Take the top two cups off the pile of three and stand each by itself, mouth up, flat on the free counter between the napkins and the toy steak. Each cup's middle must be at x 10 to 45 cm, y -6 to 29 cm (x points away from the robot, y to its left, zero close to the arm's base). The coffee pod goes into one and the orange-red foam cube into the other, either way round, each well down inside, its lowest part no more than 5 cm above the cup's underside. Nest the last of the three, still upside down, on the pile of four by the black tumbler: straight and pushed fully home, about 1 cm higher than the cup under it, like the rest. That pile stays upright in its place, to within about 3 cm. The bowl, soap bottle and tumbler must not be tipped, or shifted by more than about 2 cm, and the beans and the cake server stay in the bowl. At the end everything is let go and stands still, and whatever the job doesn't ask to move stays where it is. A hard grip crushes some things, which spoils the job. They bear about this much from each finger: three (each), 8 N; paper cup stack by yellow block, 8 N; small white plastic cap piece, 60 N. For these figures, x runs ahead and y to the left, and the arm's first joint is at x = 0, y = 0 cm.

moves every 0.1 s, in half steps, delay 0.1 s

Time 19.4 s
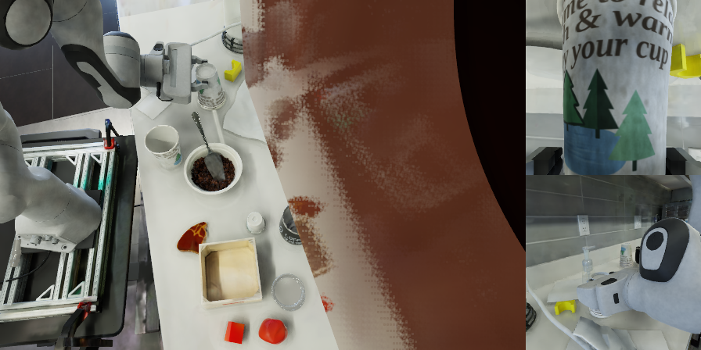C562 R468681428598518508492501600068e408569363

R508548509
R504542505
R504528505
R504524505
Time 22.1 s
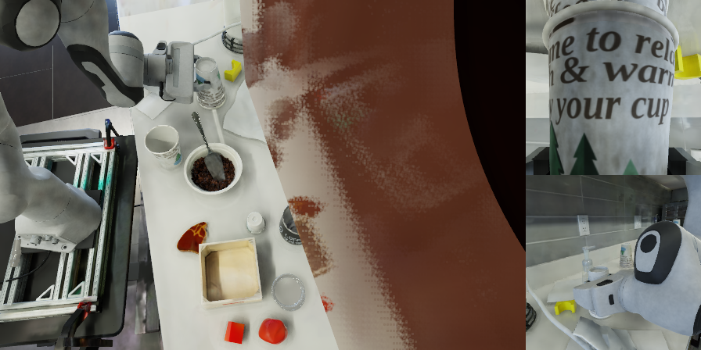C562 R469681429598518507493498600068e409570364

R489360481495500497500
R487366479493500498500
R490392482493500498500
R492414488493500498500
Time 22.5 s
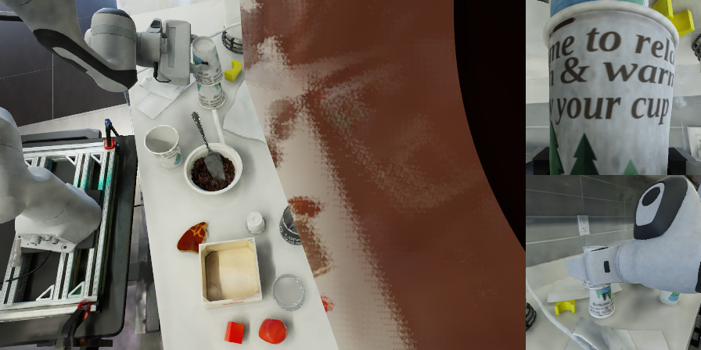C562 R470662430598518507493497600068e394561356

R493444485493500498500
R491468484493500498500
R491480484493502501500
R491486484493502501500
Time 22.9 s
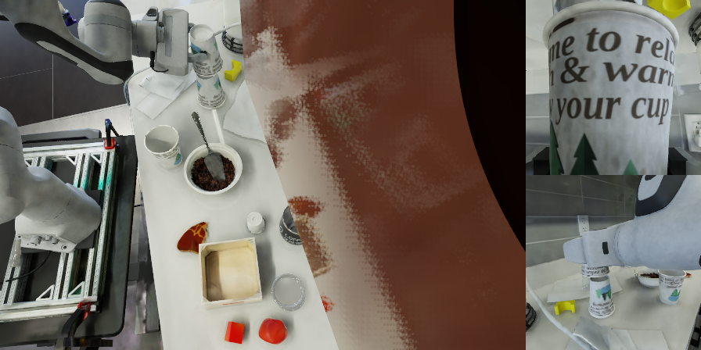C562 R470655431598517508493497600068e387559353

R490484485493502501500
R491484487494502500500
R490484488
R492486491
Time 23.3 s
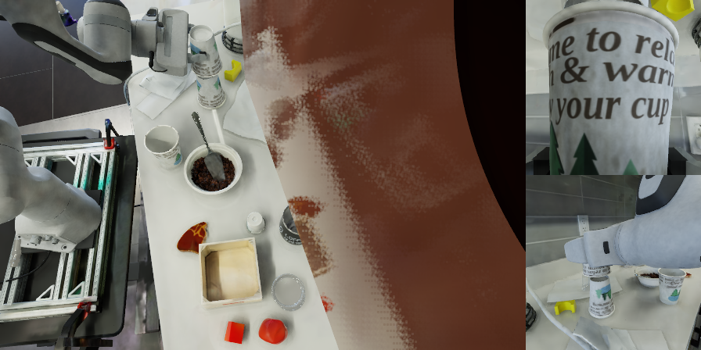C562 R470655430598518507494499600068e386559352

R495492494
R497496497
hold
R501504502
